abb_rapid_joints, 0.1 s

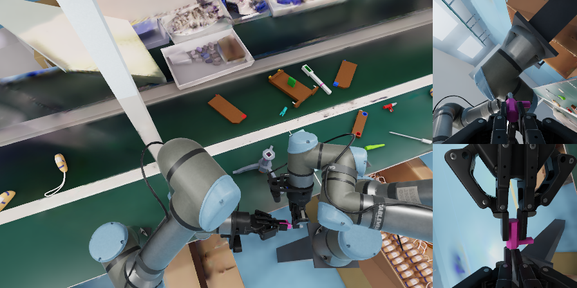R joints -19 -59 -139 -90 122 -27, 52 -210 172, -58 -5 -81, 81 2 -58, 8. L joints -141 -134 -142 -268 49 138, 48 -168 168, -5 -99 -9, 71 3 -71, 18. Camera -80 39 1008, 46 1 -89, -1 -100 -2
T_ROB_R: MoveAbsJ [-19.3,-59.0,-138.8,-90.2,122.3,-27.2], vmax, fine, tool0;
T_ROB_R: g_MoveTo 7.6;
T_ROB_L: MoveAbsJ [-141.1,-134.4,-142.0,-268.5,48.7,137.9], vmax, fine, tool0;
T_ROB_L: g_MoveTo 18.0;

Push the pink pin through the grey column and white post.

T_ROB_R: g_MoveTo 2.8;
T_ROB_L: g_MoveTo 0.2;
